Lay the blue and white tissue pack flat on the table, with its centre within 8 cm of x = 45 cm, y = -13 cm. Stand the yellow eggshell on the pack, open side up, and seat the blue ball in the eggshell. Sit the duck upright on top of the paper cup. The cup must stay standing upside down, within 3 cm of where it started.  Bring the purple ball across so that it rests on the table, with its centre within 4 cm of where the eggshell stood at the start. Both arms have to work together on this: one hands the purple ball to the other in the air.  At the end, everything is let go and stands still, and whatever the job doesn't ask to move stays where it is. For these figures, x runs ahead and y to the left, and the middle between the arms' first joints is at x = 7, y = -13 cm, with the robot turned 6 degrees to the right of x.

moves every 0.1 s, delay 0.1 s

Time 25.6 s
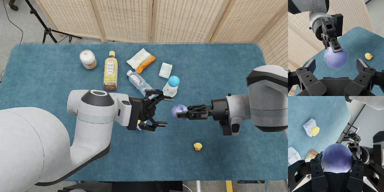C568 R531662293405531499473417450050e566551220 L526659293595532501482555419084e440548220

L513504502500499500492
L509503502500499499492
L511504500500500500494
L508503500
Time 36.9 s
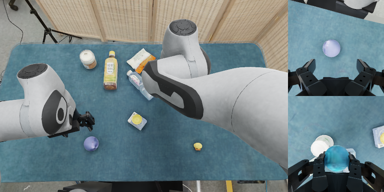C568 R522677327500600499418499442039e552554229 L438680278507596473403500474084e438547199

R475501475
R476500475
R476499476
R475500476
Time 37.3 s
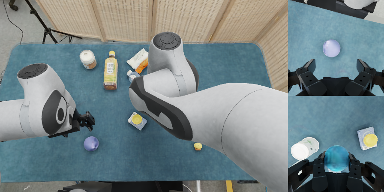C568 R512677316500600499418499442039e550552224 L438680278507596473403500474084e438547199

R475500476
R476501476
R476504477
R476508477
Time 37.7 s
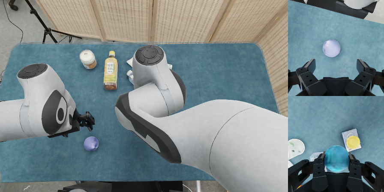C568 R501677306500600499418500442039e548551219 L438680278507596473403500474084e438547199

R480518480
R484525484
R492529492
R496526498
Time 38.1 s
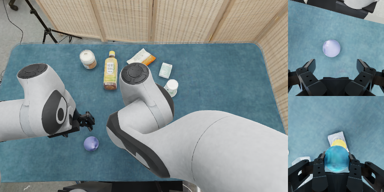C568 R493685298500600499418499442039e545551220 L438680278507596473403500474084e438547199

R499520501
R499511501
R499509500
R500509501
